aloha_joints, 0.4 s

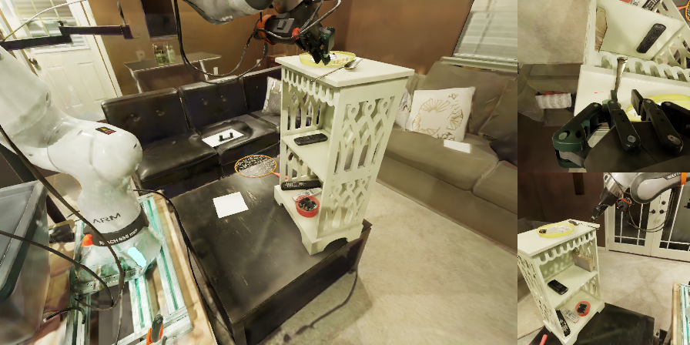R joints 43 -28 -42 -131 -29 148 13, 596 -26 783, 64 4 -77, -7 100 0, 28. Camera 117 -530 894, 39 72 -58, 87 -50 -4
[0.748, -0.484, -0.731, -2.287, -0.504, 2.587, 0.231, 0.32]

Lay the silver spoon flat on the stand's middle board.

[0.766, -0.443, -0.749, -2.229, -0.467, 2.588, 0.206, 0.31]
